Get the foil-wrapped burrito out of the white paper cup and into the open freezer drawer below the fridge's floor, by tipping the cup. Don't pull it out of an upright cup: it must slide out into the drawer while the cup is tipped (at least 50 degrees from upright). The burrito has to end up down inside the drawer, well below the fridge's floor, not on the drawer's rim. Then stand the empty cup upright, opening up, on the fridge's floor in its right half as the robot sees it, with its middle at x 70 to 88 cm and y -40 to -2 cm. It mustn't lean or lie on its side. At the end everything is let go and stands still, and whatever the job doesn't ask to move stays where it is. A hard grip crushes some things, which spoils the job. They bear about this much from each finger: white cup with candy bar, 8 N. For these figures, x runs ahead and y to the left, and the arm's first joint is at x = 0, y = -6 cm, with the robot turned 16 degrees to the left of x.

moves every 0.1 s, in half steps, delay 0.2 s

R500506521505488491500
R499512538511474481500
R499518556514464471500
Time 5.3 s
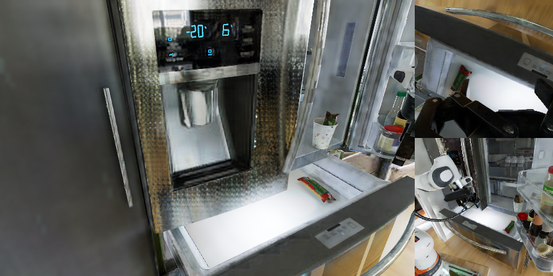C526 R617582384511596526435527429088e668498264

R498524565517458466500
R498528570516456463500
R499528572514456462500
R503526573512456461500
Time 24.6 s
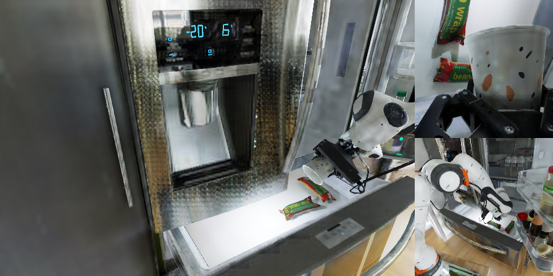C526 R603634450479582553445445563075e641509353

hold
R499494502502514508500
R499486502505528516500
R500480500507540524500
R506474494509546530500
R510468490509548533500
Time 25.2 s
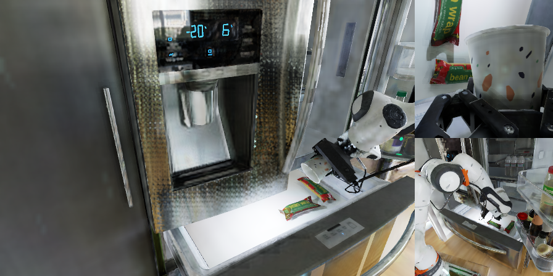C526 R602633452479580557451441565075e642508353

R514464487509548533500
R515462485509548533500
R513462484511548534500e542470457
R512460486510546535500e539472458
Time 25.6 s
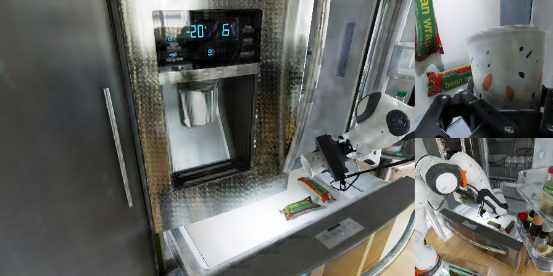C526 R601629453480573565477431569075e648505349

R515460485512546536500
R522462489511546538500
R521460491511546538500
R519458499513542539500
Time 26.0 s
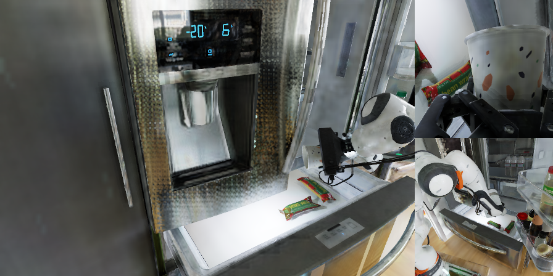C526 R601623453482564574505425566075e653502345

R519456506515540540500
R520458518515540540500
R520460527516540541500
R517462539516538541500e527506501
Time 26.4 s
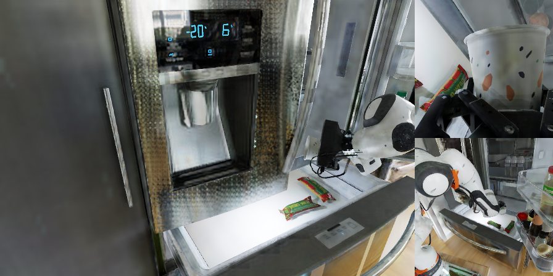C526 R602617454486556582533425557075e655500341

R515464547517536544500e532514513
R514472558516534545500
R514482567515534547500
R511490576514532549500
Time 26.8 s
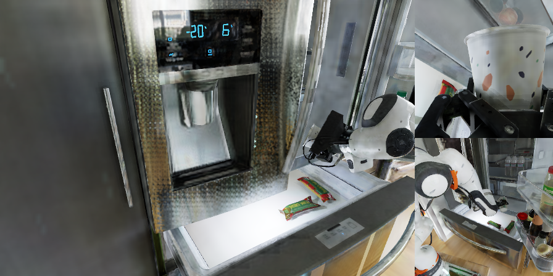C526 R603610460491544589557428541075e656500341

R506492585516530550500
R505498591518528551500
R504504596517526553500
R503512595517524553500
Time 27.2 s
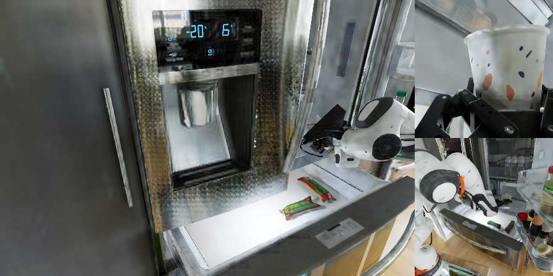C526 R604606468496534594574438526075e660503344

R502518597519524554500e517580578
R501522594520524552500e503580574
R502526592520522552500
R501526585520520550500
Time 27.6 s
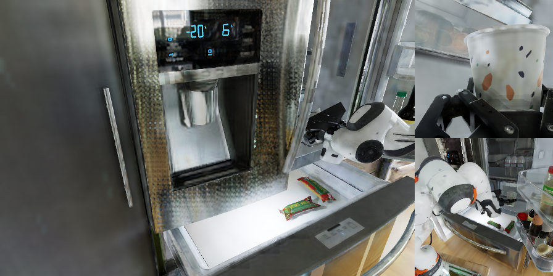C526 R604603482501520598591459508075e665513354

R506528581520520550500e474572561
R512532577521518548500e463566555
R511532572521516546500
R508542559515510531500
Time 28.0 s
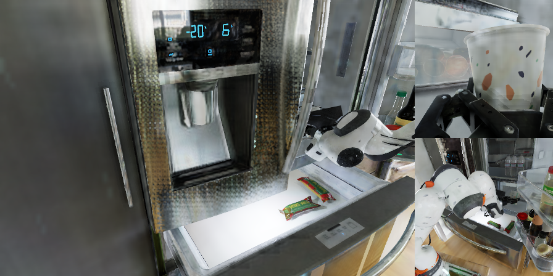C526 R603602492506508599598483496075e664522362

R508556548507506517500e447540535
R509564530502502505500
R508560518
R508554502e453508511
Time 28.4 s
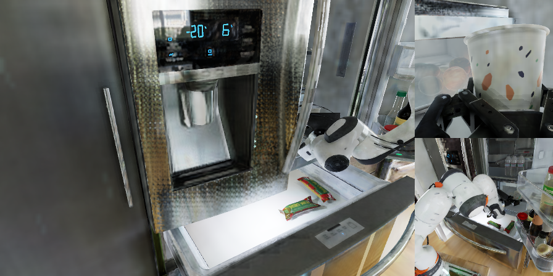C526 R603606499510502599599500490075e658527367

R508548493e450500504
R508542489
R512530486
R518524485e455482491
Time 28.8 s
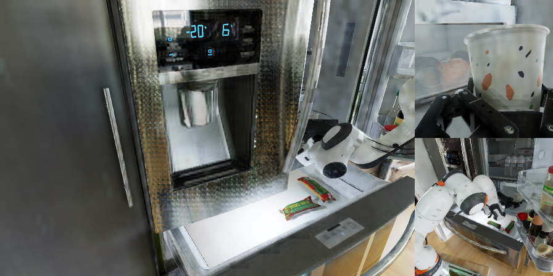C526 R602611499509501600600501491075e652529368

R521524482496506500500e454478488
R523524479496506500500
R522524476494508499500
R525522479494508499500
